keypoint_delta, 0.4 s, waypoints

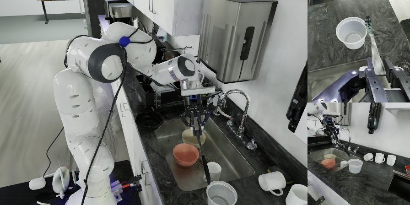R 187 611 735, 11 72 -69, -99 9 -7, 19. Camera 841, 0 53 85, 100 0 0

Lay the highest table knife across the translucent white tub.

R514629433529433465569428457
